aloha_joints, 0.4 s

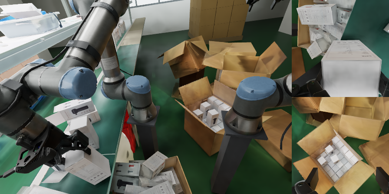R joints -72 -54 -111 -76 82 15, 376 -311 1176, 51 1 -86, 0 -100 -1, 88. L joints -273 -88 -117 -75 103 -41, -386 350 893, 16 -23 -96, -56 78 -28, 74. Camera -566 5 1314, 76 29 -59, 26 -96 -13
[-4.770, -1.544, -2.049, -1.302, 1.793, -0.717, 0.85, -1.265, -0.936, -1.943, -1.318, 1.431, 0.254, 1.00]

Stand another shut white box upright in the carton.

[-4.793, -1.563, -1.993, -1.386, 1.832, -0.750, 0.85, -1.265, -0.936, -1.943, -1.318, 1.431, 0.254, 1.00]
